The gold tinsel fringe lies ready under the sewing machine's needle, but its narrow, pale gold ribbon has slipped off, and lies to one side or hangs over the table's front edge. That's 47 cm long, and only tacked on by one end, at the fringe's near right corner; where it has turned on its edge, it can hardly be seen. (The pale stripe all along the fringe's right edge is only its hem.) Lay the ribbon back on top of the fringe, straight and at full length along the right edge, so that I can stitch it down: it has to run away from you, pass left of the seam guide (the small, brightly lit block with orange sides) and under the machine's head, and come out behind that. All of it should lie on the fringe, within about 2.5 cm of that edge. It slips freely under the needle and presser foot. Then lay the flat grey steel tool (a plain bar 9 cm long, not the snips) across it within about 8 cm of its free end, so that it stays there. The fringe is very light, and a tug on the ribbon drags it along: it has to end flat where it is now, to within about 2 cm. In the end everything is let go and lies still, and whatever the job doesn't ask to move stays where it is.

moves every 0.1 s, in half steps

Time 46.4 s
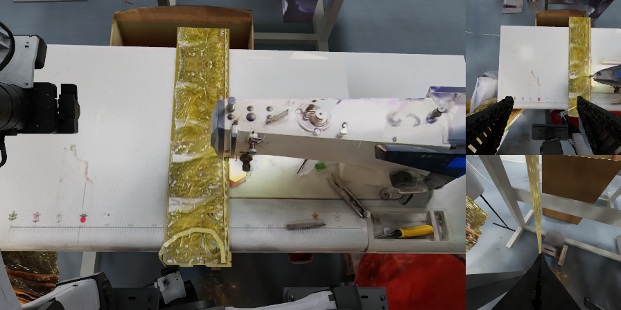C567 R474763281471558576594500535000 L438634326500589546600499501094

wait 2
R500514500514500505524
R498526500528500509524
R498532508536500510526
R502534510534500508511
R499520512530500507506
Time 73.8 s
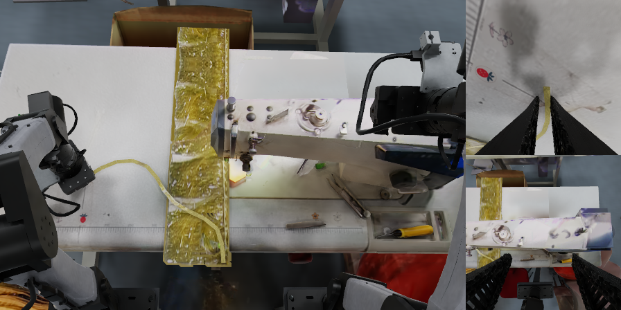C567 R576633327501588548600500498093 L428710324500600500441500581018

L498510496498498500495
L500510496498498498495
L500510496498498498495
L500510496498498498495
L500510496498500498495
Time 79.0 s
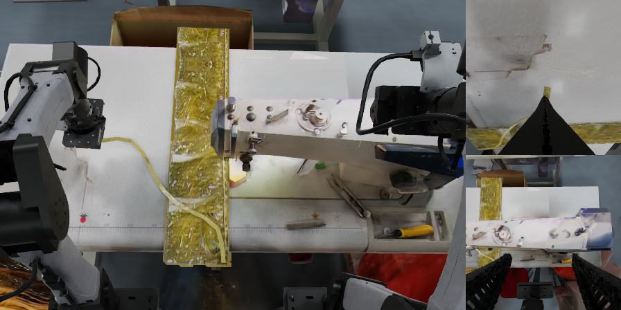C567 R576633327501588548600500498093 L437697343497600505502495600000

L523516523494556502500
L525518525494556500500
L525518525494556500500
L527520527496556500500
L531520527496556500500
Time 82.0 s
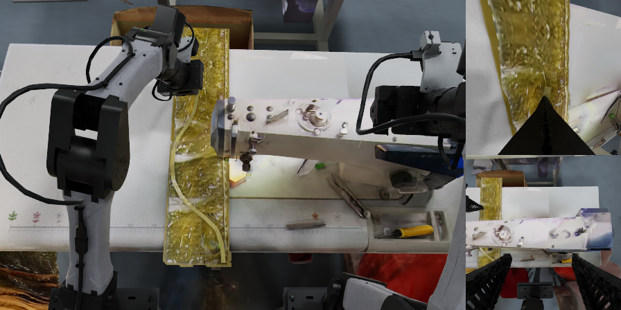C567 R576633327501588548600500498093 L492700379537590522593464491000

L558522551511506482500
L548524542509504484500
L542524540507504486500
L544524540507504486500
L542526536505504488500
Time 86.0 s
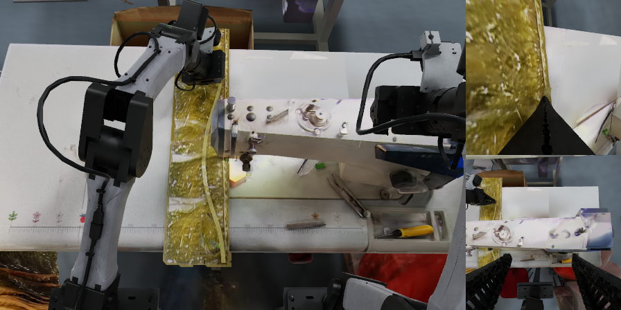C567 R576633327501588548600500498093 L505704390544586526590458487000

L500512508
L498518506
L498526504
L498532500494500502500
L496538496492500502500
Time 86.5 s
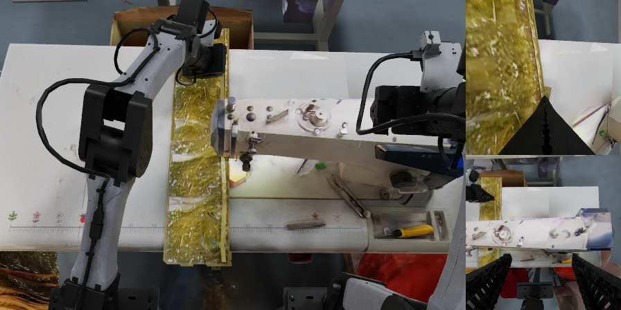C567 R576633327501588548600500498093 L505701393545584529589457486000

L494542492490500504500
L494542494490500504500
L496542494490500504500
L496542494490500504500
L494540494490500504500
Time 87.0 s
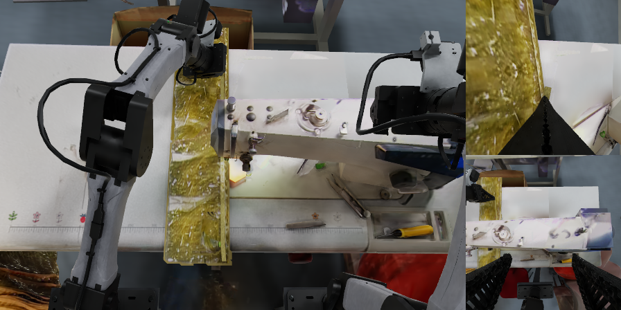C567 R576633327501588548600500498093 L506702393545584529589457486000

L496540494490500504500
L494536492490500504500
L496524492492500502500
L496512496
L498506500
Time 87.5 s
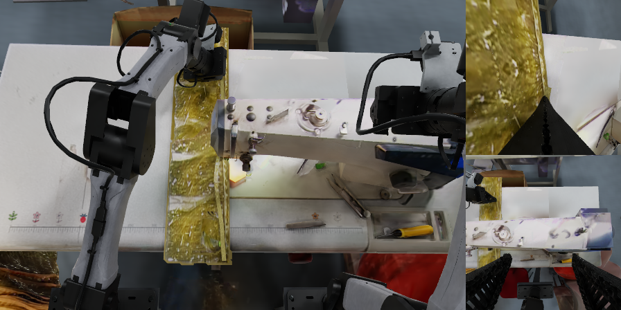C567 R576633327501588548600500498093 L506705393544586526590458487000

L498508500
L498510498
L498510498
L498508498
L498506500
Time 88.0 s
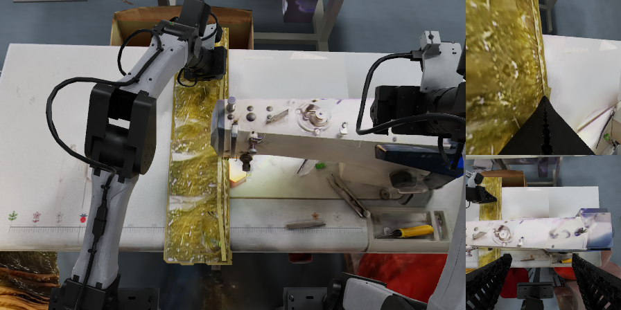C567 R576633327501588548600500498093 L506706393544586526590458487000

L498506500
L500504500
hold
hold
hold
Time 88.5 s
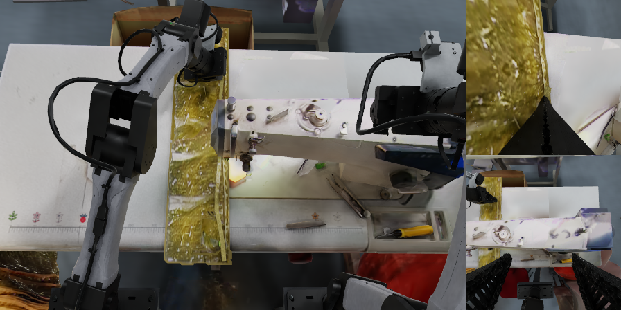C567 R576633327501588548600500498093 L506706393544586525590458488000

hold
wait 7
L502500502
hold
L502500502
L500500500
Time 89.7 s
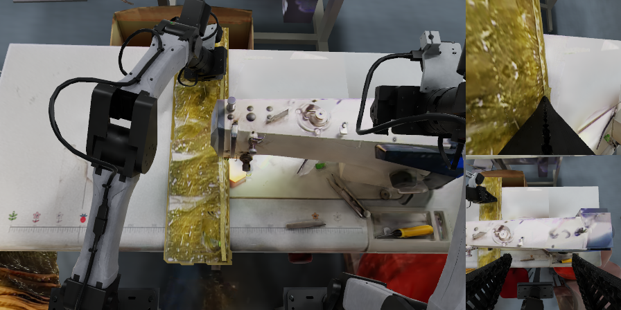C567 R576633327501588548600500498093 L506706394544586525590458487000

L502500502
hold
hold
L500500500
hold
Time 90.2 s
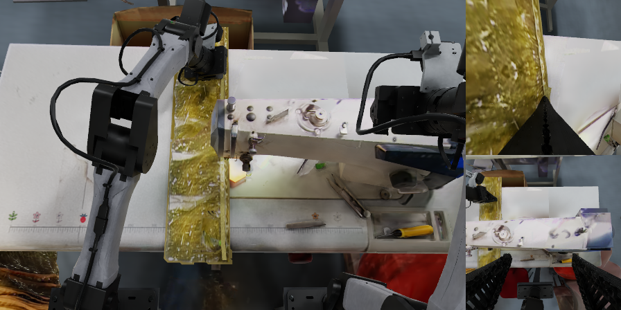C567 R576633327501588548600500498093 L506706394544586525590458487000

hold
hold
hold
hold
hold
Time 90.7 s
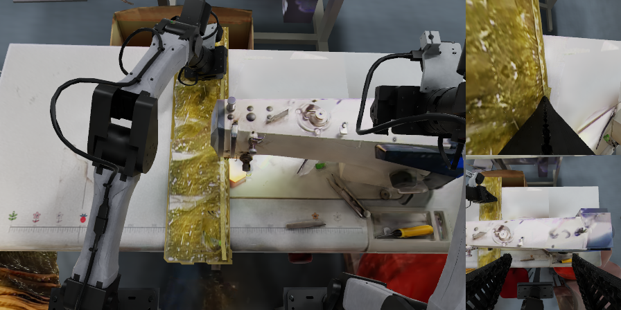C567 R576633327501588548600500498093 L506706394544586525590458488000

hold
hold
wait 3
L500500500500500500518
L500500500500500500518
L500500500500500500513
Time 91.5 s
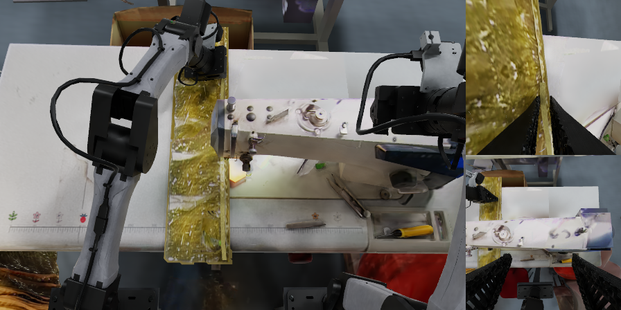C567 R576633327501588548600500498093 L506706394544586525590458487017

hold
hold
hold
hold
hold
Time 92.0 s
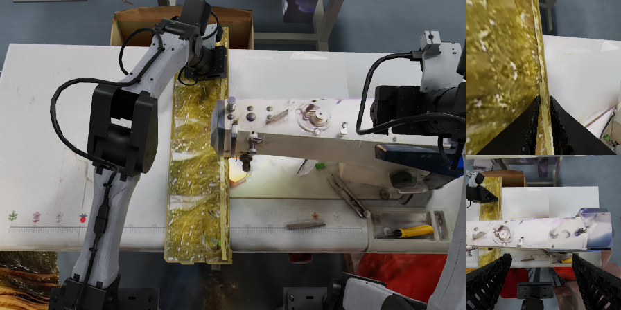C567 R576633327501588548600500498093 L506706394544586525590458487018

L500466500500500500505
L498432500500500500505
L475422487502506506506
L451432470503510514500
L440452453499512518500
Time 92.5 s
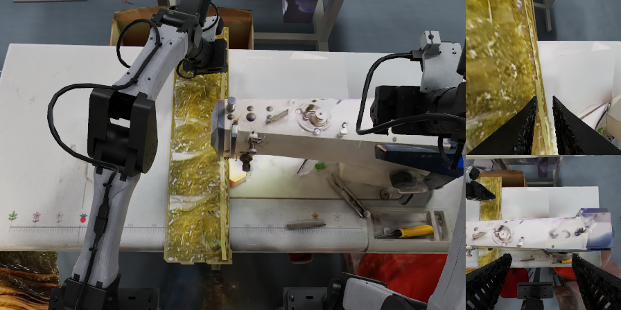C567 R576633327501588548600500498093 L505701393543587522590459485025

L420444450505514522500
L408430456515516525500
L402430454519520527500
L425440469517516521500
L430448465519518521505
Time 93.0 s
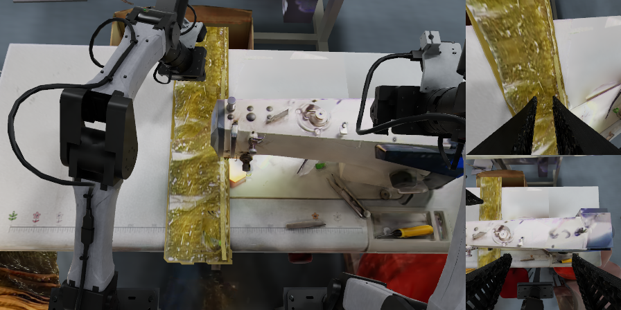C567 R576633327501588548600500498093 L491696384536591520592469475026

L430458451517522523505
L423460438517526525500
L424446445525530521500
L426442445529532519500
L438446447529532517500
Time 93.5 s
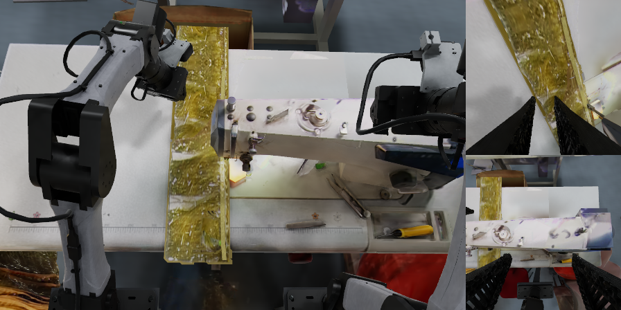C567 R576633327501588548600500498093 L480694370530594516589478460030

L446452446529536515500
L453458440527538513500
L456464444525534513500
L461462440526536511505
L465464436526538509505
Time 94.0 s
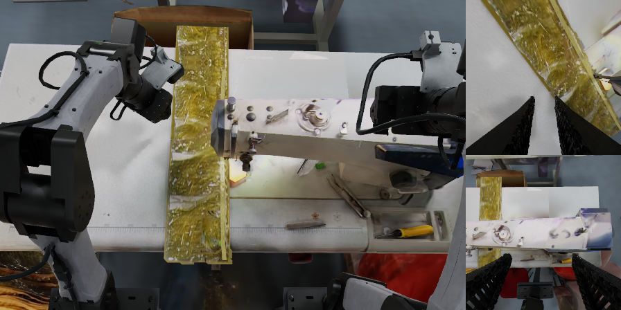C567 R576633327501588548600500498093 L473691357529594516579486440033

L471468439524534509500
L479468433522536507500
L487468427522540505500
L489472429518536505500
L497474424516536503500
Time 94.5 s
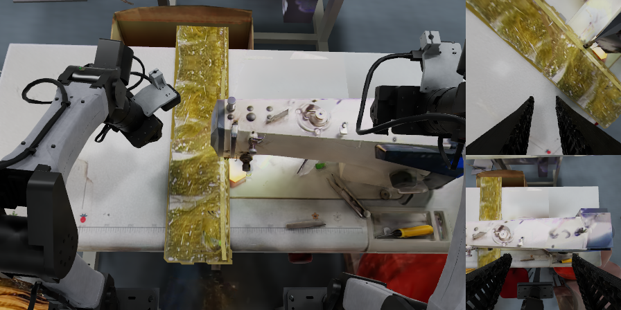C567 R576633327501588548600500498093 L470687343529594517565494424034

L506476416514538503500
L510482410510536502500
L522482407508536500500
L534484401506538500500
L541490392502538500500
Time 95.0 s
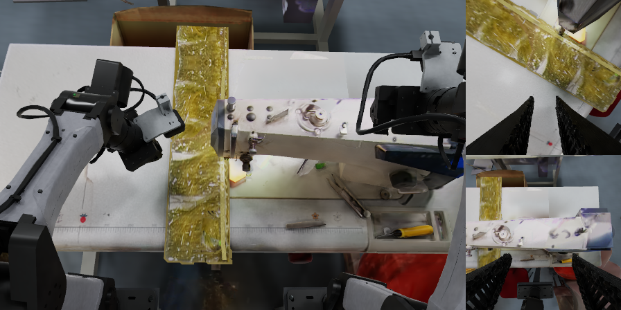C567 R576633327501588548600500498093 L473685330532593516547500412034

L547492392500538500500
L549494396498534498500
L551496398498532498500
L532500421498522500500
L537500428498518500500
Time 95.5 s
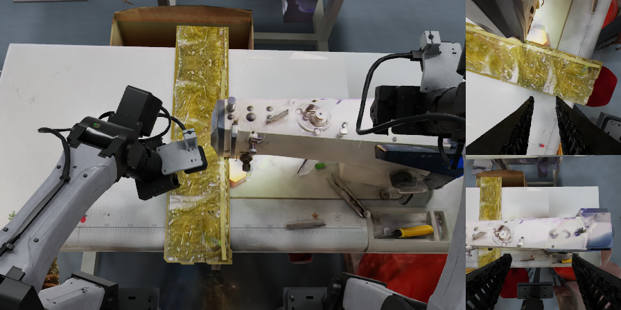C567 R576633327501588548600500498093 L482683316534593510528500404034

L547504432498516500500
L562506423498518500500
L539504444500508500500
L540504460502502500500
L549508470502498500500
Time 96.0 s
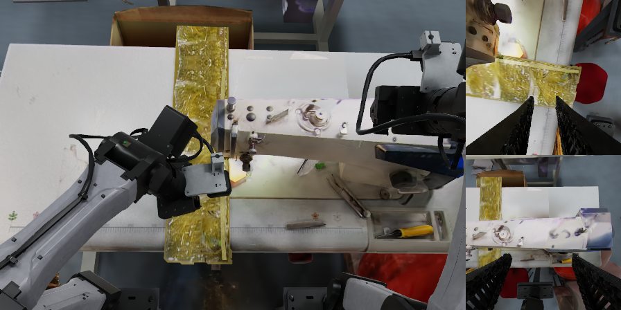C567 R576633327501588548600500498093 L494684305536593502515497401034

L569510471504500500500
L551510484
L554512500506494500500
L564508509508492500500
L584506508510494498500
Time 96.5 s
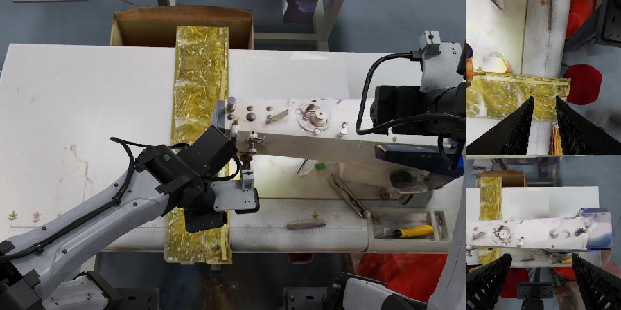C567 R576633327501588548600500498093 L506687299533594498510494401034

L567496513512494497500
L567492517514492493500
L573492517512492495500
L592498512512494495500
L571496513510494494500
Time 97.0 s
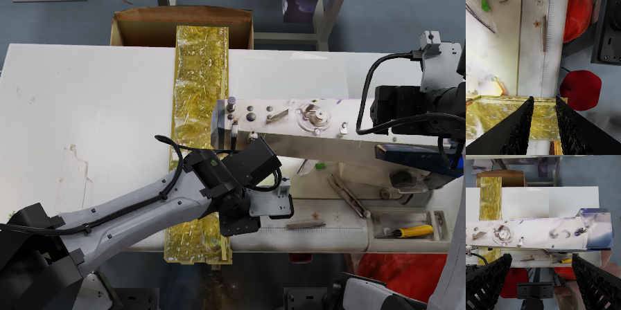C567 R576633327501588548600500498093 L521689298532595498508495400034

L567500515510492492500
L573502515510492492500
L592508512512494493500
L572504511512494493500
L567508515512494493500
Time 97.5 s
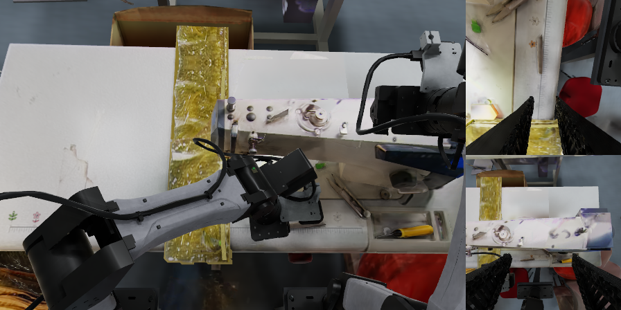C567 R576633327501588548600500498093 L534693297532595498508495400034

L569512519510492492500
L583520520510494492500
L567518515510494492500
L555514515510494492500
L549506516510494492500
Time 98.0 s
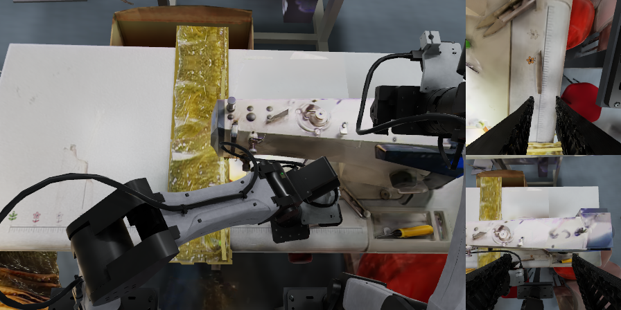C567 R576633327501588548600500498093 L544699298532595498509495400034

L551504518510494490500
L547506516510494492500
L538504512510494492500
L533500514510494492500
L531498513510496492500
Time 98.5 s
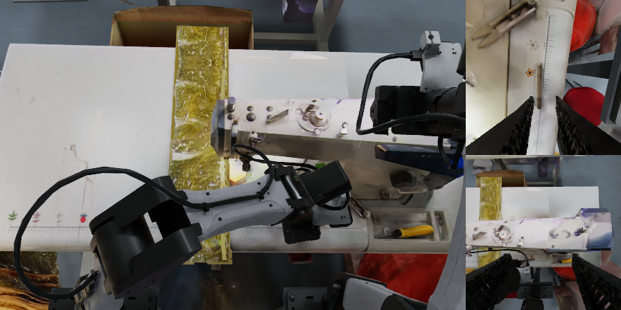C567 R576633327501588548600500498093 L550703298532595499509495401034

L531498513510496492500
L531500513510496494500
L530500511510496494500
L526496511510496494500
L518492511508496494500
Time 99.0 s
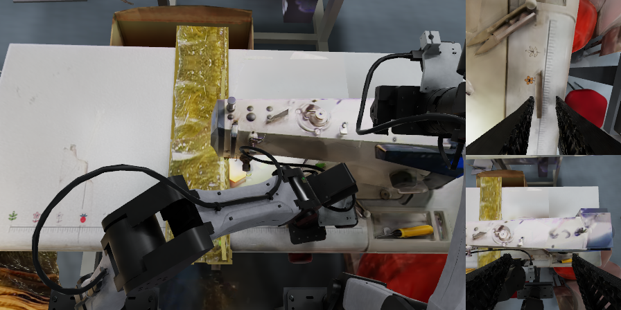C567 R576633327501588548600500498093 L553705298532595499509496400034

L515488513508496492500
L513488513508496492500
L513490513508496494500
L513490513508496494500
L512490511508496494500
L510492506506496496500
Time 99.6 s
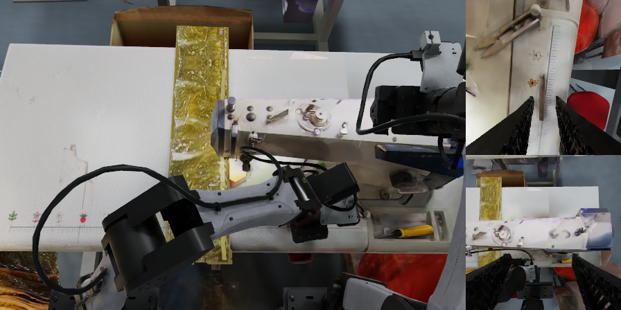C567 R576633327501588548600500498093 L554704299534594502510498401034

L506492504
L502494502
L500494500
L500494500
L500494500
L500496500
L500496500
L500496498
L500496500
L500496498
L500496500
L500496500
L500496498
L500496498
L500496500
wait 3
L498514502500502498496
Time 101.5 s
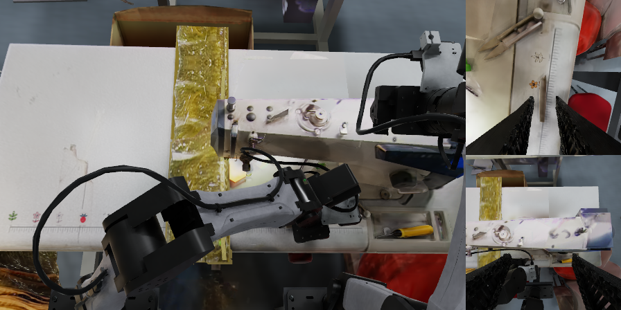C567 R576633327501588548600500498093 L555704300534594504511500401034

L498534504500504496500
L498540504
L492548502
L490550498
L490554498
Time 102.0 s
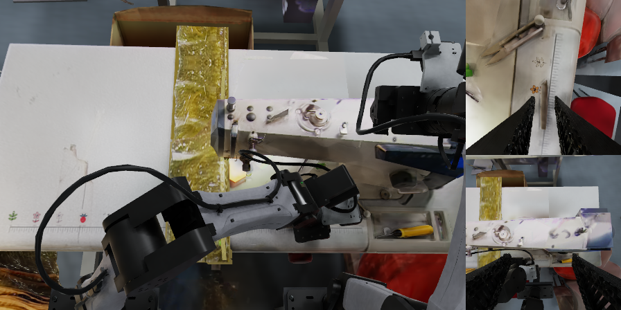C567 R576633327501588548600500498093 L556705301538592505511501401031

L486552495496502506500
L484550493494502508500
L482550493494502508495
L480550493494502510495
L480552493494502510494
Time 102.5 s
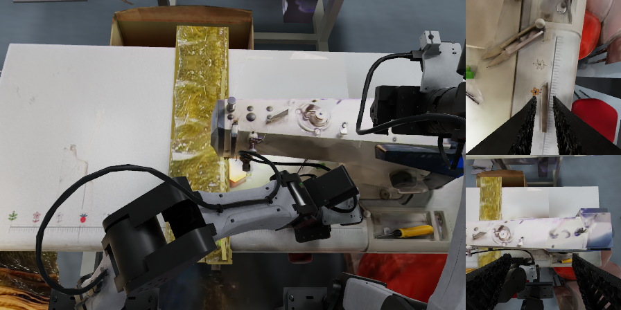C567 R576633327501588548600500498093 L557705301540592506511502401026

L480550491494502510494
L480546491494502510494
L486532493496502508494
L494512500498502502494
L494510502498500502494
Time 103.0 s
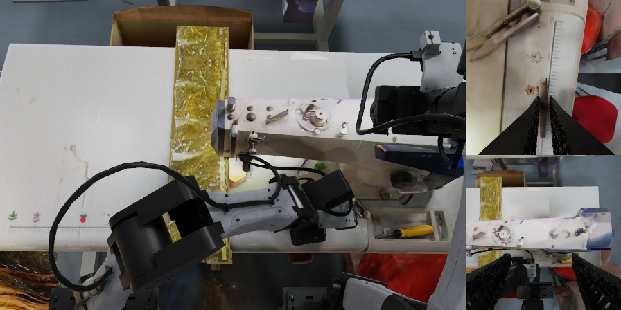C567 R576633327501588548600500498093 L555710300537593504509500400015

L494510502498500502494
L492510500498500504495
L492510498498500504495
L492510498498500504495
L494510498498500504495
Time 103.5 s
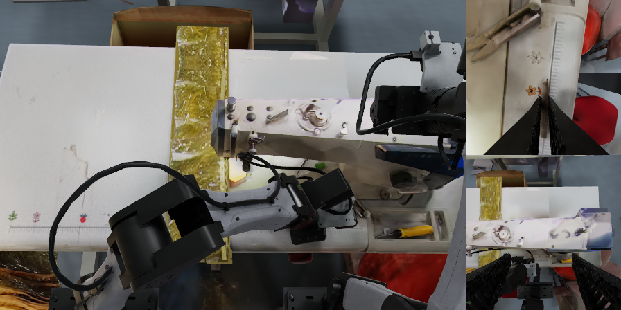C567 R576633327501588548600500498093 L556710300538593503509500400012

L492494498498500504507
L492476498
L482452497
L474430499
L476430499
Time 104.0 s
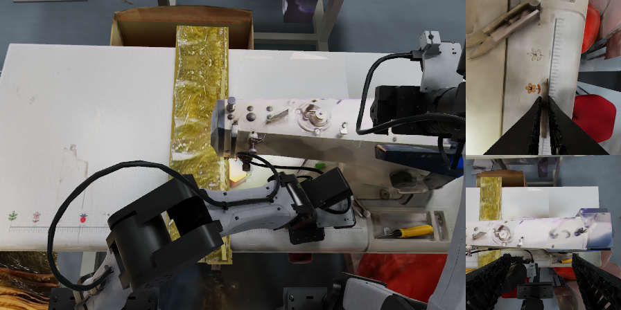C567 R576633327501588548600500498093 L555710300537593502509499400012

L482432499
L498432502
L506434504504500492500
L508432504506500490500
L508432506506500490500
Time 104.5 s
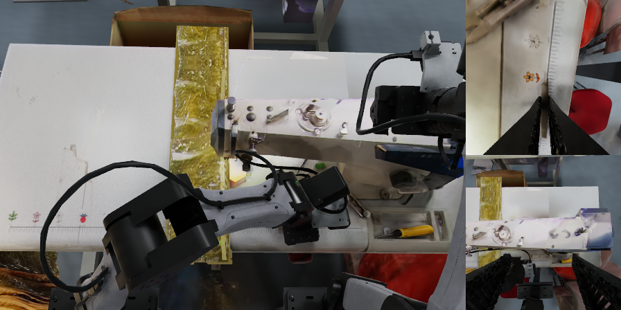C567 R576633327501588548600500498093 L550709299531595500509497400012

L512436507506500490500
L518448509506500490500
L514468507504500492500
L504492502
L498504500
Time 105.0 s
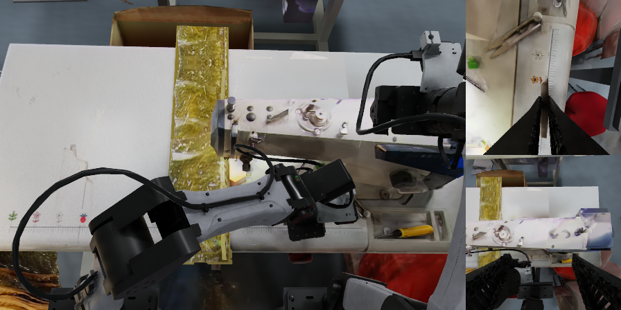C567 R576633327501588548600500498093 L552701300536593502509499400012

L498506500
L498506500
L498506500
L498506500
L498506500
L498506500
L498506500
L498506500
L498506500
L498506500
L500504500
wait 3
L474492499
L446482498
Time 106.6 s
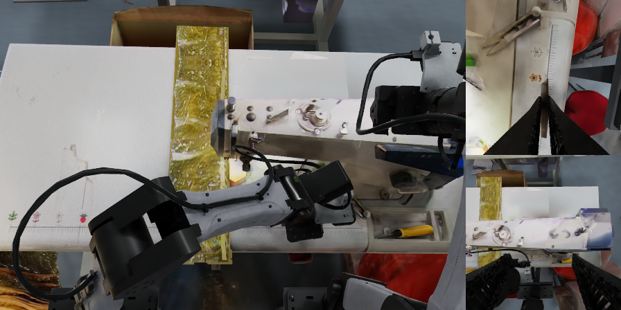C567 R576633327501588548600500498093 L550702299534594502509499400012

L422468496502498500500
L448460504502498496500
L450460504
L436472499
L410480494498500502500
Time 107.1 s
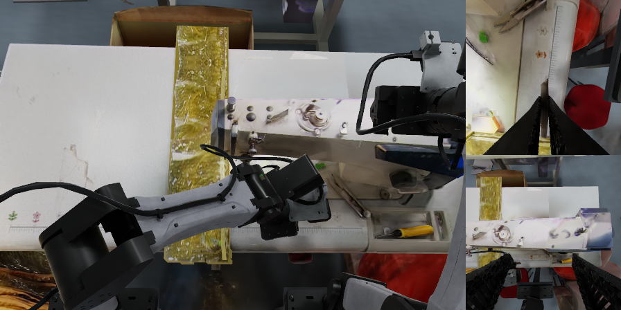C567 R576633327501588548600500498093 L537697300536593505511501401012

L434480491
L436480491
L432486491
L410492490494502504500
L434490489494502502500
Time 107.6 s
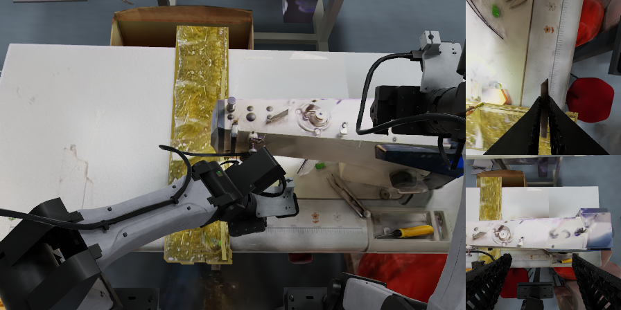C567 R576633327501588548600500498093 L522694302536593507514503401012

L437490487494504502500
L429494487492504502500
L408498488492502504500
L433496485492504502500
L437494483492506502500
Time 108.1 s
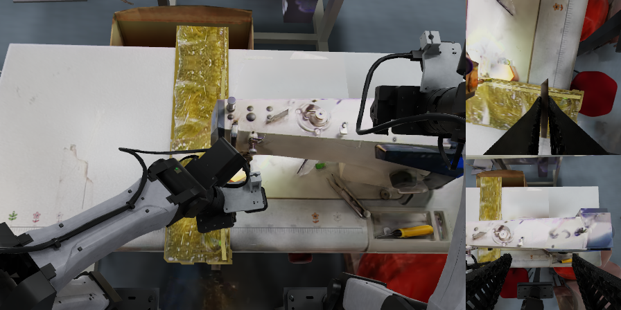C567 R576633327501588548600500498093 L509692303536593509515504401012

L431498483490508502500
L411498486490504502500
L433498481490506502500
L439498485490508500500
L436500493490508500500
